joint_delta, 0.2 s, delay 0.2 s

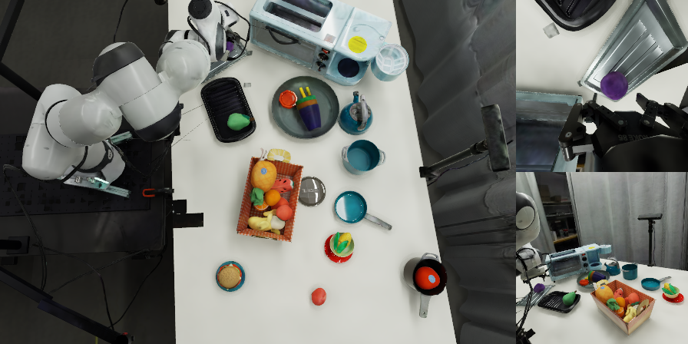R joints -11 47 51 -121 -68 158 19, 423 458 72, 11 32 -94, -94 35 1, 88. Camera 518 -342 1285, 1 23 -97, 100 -4 0

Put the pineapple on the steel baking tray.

R189413730342650433312500
